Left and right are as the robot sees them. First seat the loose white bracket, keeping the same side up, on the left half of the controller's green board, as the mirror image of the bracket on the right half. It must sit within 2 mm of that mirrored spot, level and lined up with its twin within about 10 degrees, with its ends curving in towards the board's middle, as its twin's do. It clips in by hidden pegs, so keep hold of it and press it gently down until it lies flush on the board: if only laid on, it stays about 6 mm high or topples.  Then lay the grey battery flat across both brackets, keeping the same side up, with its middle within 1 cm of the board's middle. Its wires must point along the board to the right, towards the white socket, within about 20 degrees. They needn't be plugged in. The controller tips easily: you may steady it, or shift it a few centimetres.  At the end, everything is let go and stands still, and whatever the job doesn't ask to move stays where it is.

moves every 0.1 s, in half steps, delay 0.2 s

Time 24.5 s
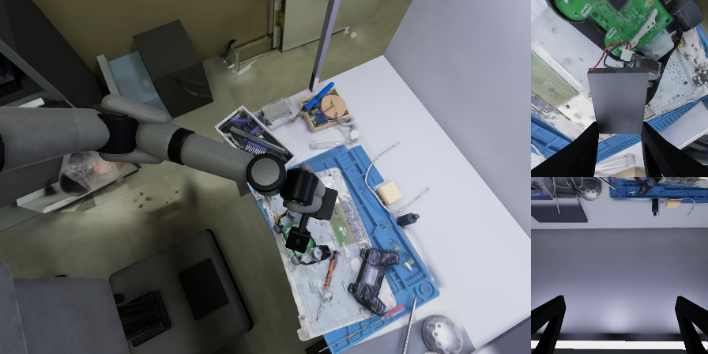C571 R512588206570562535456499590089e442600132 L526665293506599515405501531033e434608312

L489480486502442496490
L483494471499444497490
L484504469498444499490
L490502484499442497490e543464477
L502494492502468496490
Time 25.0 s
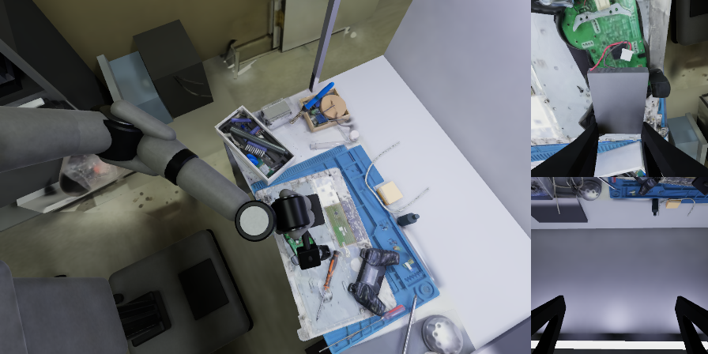C571 R512588206570562535456499590089e442600132 L517668285496599514403499477033e437607309

L515486497503494495490
L517484506503500495490
L513488509
L513488509
L514488507
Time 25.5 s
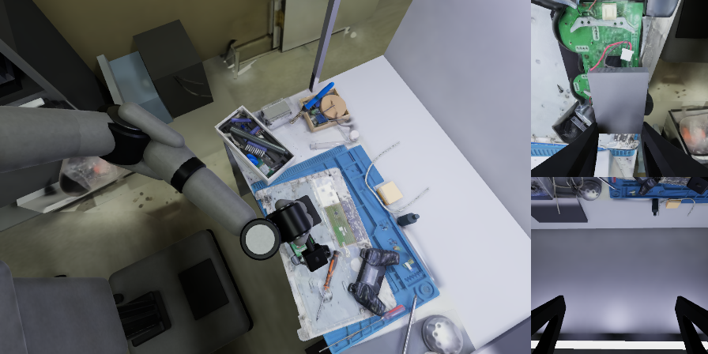C571 R512588206570562535456499590089e442600132 L514670282491599511412497453033e442603306

L511490505
L505494503
L504496502
hold
hold
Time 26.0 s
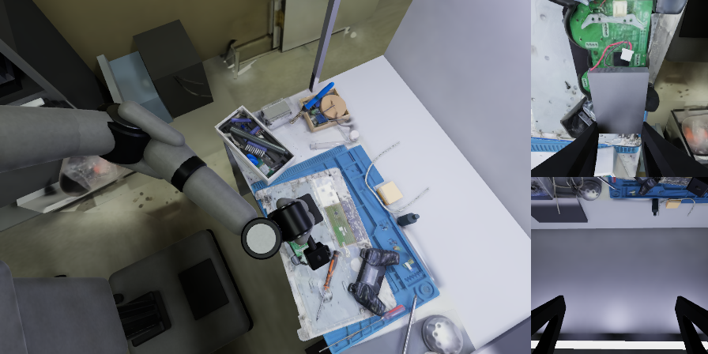C571 R512588206570562535456499590089e442600132 L515669283492599512412499453033e443602306

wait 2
L505502496
L508506493
L507506490
L505506489e514482494
L506508488e517476493
L506504492
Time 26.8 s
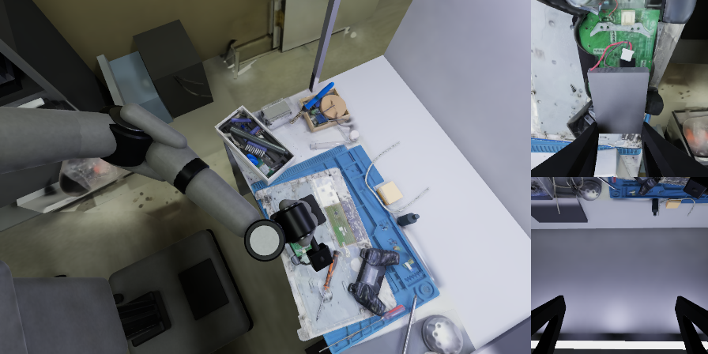C571 R512588206570562535456499590089e442600132 L517669282493599512412499452033e444602305

L507506490
L501514489500502500490
L500514491e510486494
L497518489e513482493
L498514495
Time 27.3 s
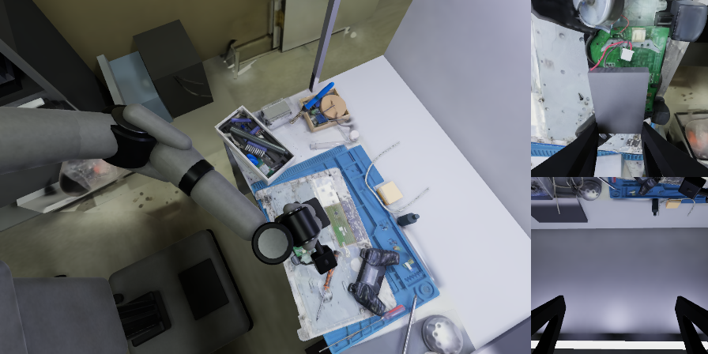C571 R512588206570562535456499590089e442600132 L519670281494599512412501452033e447599304

L502508496
L498512495
L496516495
L496516495
L495518493e505494494
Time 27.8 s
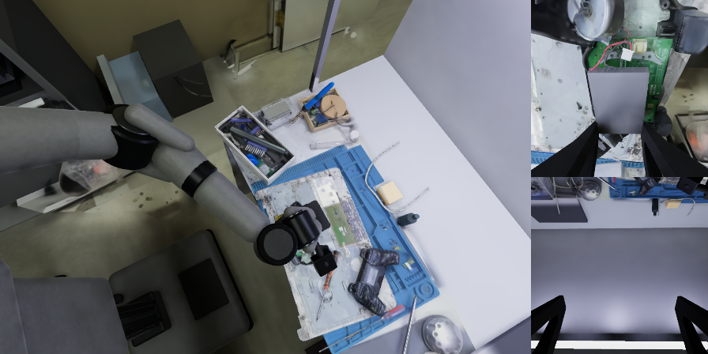C571 R512588206570562535456499590089e442600132 L519672280494599513412501453033e448598303

L495514493e506490496
L496504495
hold
L495504497
L495504497
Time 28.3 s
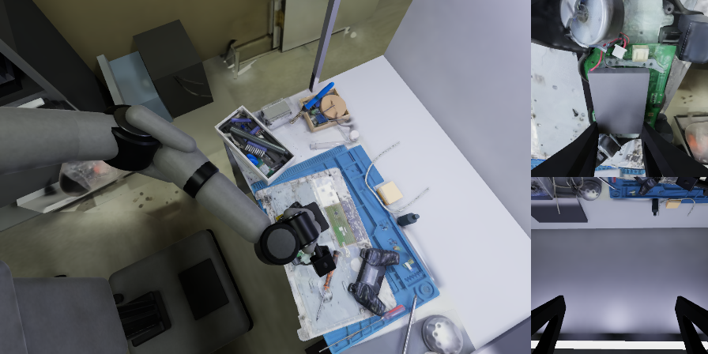C571 R512588206570562535456499590089e442600132 L519674280494599512412501452033e449597302

L495504497
L496504498
hold
hold
hold
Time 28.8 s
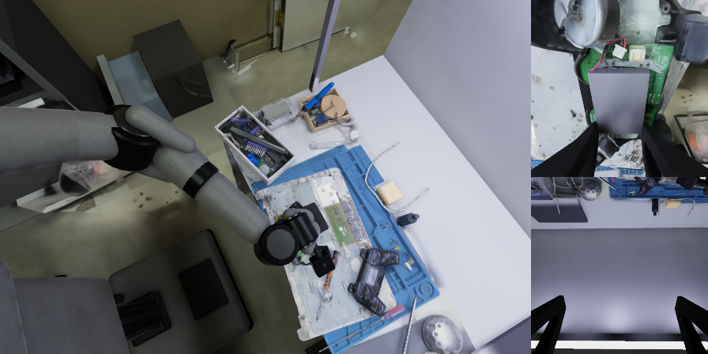C571 R512588206570562535456499590089e442600132 L519675280494599512412500453033e449597302

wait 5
L500500500500500500514
L500500500500500500511
L500500500500500500507
hold
hold
hold
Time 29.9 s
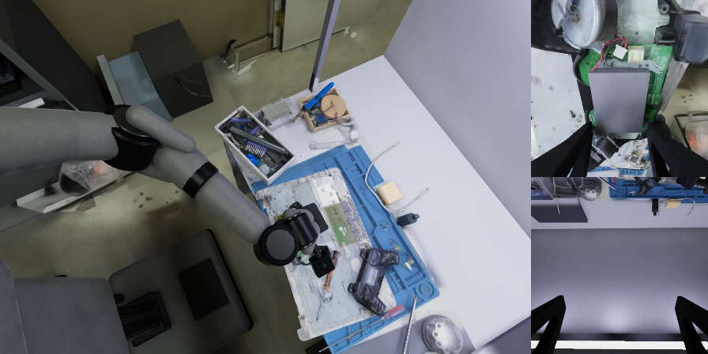C571 R512588206570562535456499590089e442600132 L519675279494599512412500453043e449596302

L500492500
L500484500
L498458504
L498438508
L498420513
L495414513e502426519
L497446510e503446511
L506476510
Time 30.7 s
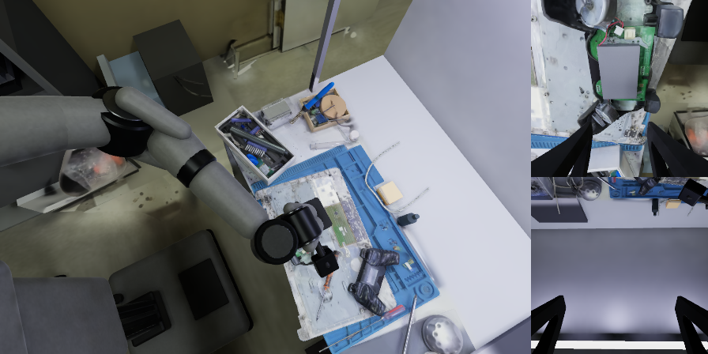C571 R512588206570562535456499590089e442600132 L519664280494599512411500454043e449590305

L500498504
hold
L500500504
hold
hold
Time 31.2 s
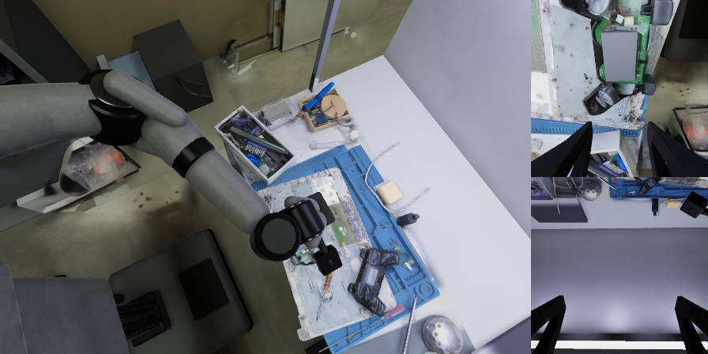C571 R512588206570562535456499590089e442600132 L518657281494599512412500453043e449583306

hold
hold
hold
hold
hold
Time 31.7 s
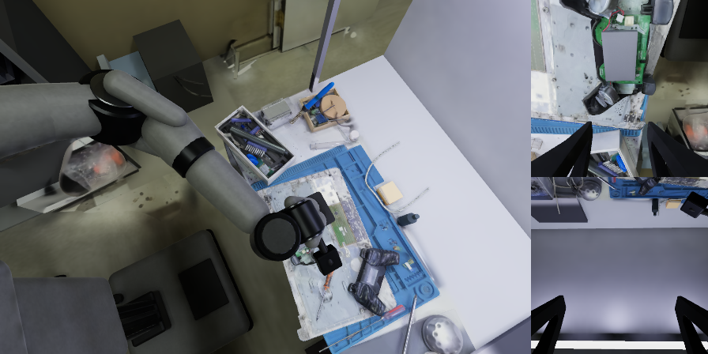C571 R512588206570562535456499590089e442600132 L518657281494599512412500453043e449583306

hold
hold
hold
hold
hold
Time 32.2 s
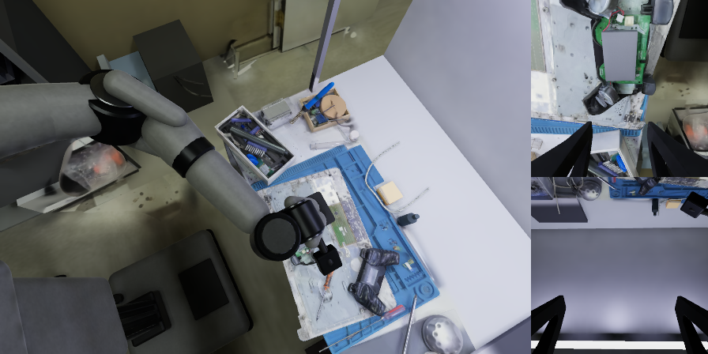C571 R512588206570562535456499590089e442600132 L518657281494599512412500453043e449583306

hold
hold
hold
hold
hold
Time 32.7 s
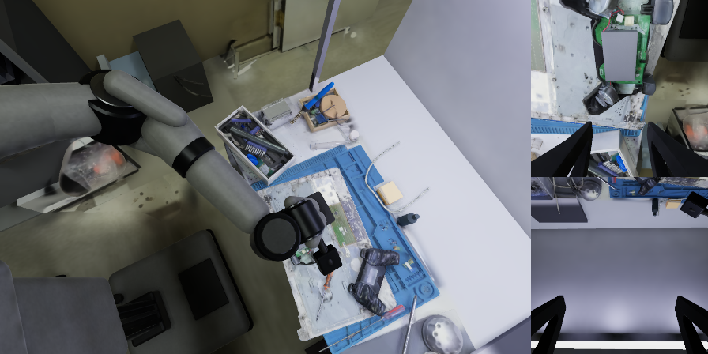C571 R512588206570562535456499590089e442600132 L518657281494599512412500453043e449583306

done
